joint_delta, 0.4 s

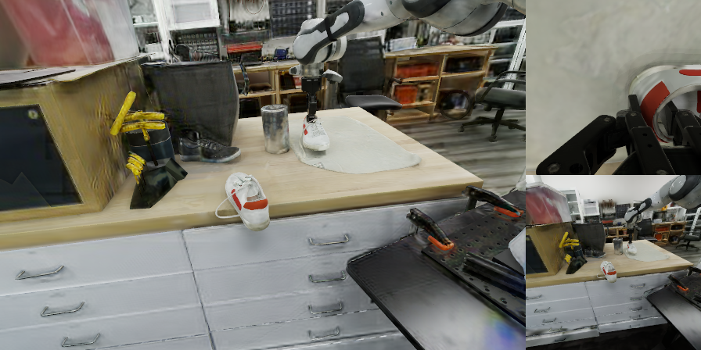R joints -12 64 20 -53 -20 114 -58, 787 -20 66, 0 0 -100, -89 46 0, 24. Camera -101 562 388, 82 -33 -47, -41 -91 -7

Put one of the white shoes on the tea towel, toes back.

R499506500497499508498476
